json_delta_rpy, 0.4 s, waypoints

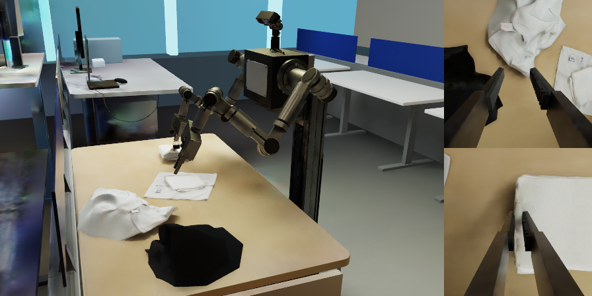R 482 -369 81, 26 -5 -96, -5 -100 4, 9. L 652 299 249, 37 -25 -89, -25 -95 16, 33. Base. Head 0 50. Camera 1030 1715 862, -35 -87 -34, -93 37 0

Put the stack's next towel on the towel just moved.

{"right": {"position": {"x": 1.5, "y": 29.2, "z": 61.6}, "rotation": {"roll": 3.7, "pitch": -1.2, "yaw": 0.3}, "grip": 0.00}, "left": {"position": {"x": -0.1, "y": 0.1, "z": -0.5}, "rotation": {"roll": -0.1, "pitch": -0.2, "yaw": 0.0}}}
